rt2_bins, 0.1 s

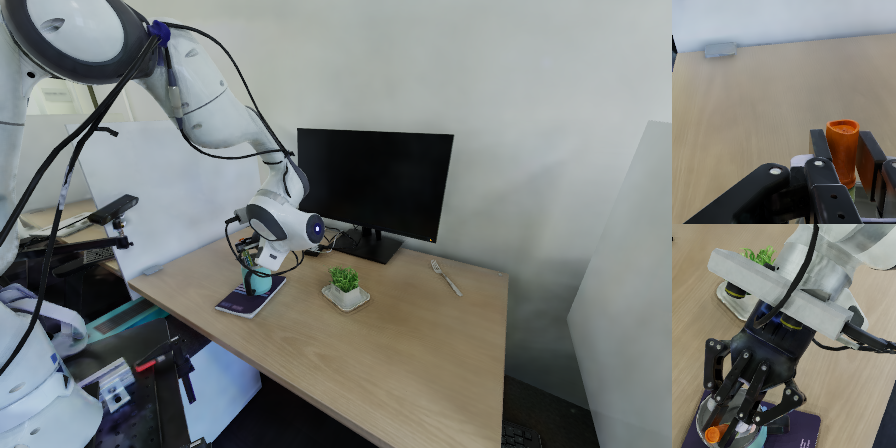R 437 285 180, -25 88 -39, 97 26 -3, 18. Camera 234 -503 571, 53 75 -40, 81 -58 -1

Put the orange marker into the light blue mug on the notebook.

0 128 127 126 128 128 128 254
